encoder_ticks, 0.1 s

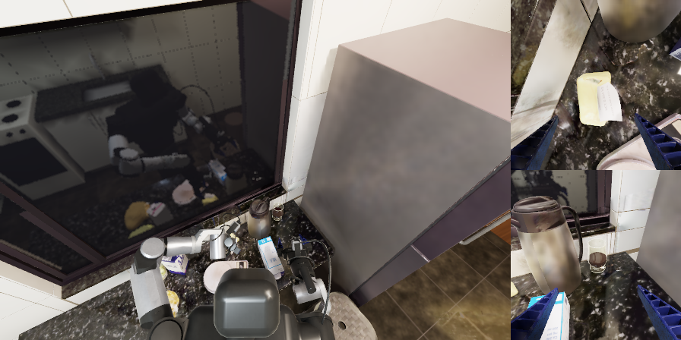R joints 9 -20 5 -135 -11 40 -82, 443 -215 182, 96 16 -25, 17 -99 1, 103. L joints 88 168 86 -104 59 58 40, 470 103 97, 46 -8 -88, -57 -79 -22, 102. Camera -59 -53 1253, 67 0 -74, -1 -100 -2
2154,1823,2106,509,1925,2500,1115,103,3047,3954,3026,870,2717,2704,2501,102

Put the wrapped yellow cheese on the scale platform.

2154,1823,2106,509,1925,2500,1115,103,3075,3994,3016,935,2696,2679,2500,96
